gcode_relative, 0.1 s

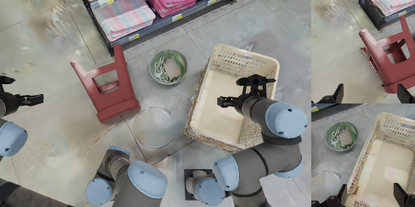R 373 -306 606, 48 0 -88, 4 -100 2, 77. L 376 479 621, 50 1 -87, 0 -100 -1, 87. Camera 149 -4 1271, 29 0 -96, 0 -100 0

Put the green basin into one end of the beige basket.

T1 G91 G1 X11.1 Y9.0 Z-16.3 A-0.9 B1.5 C2.1 S43.0
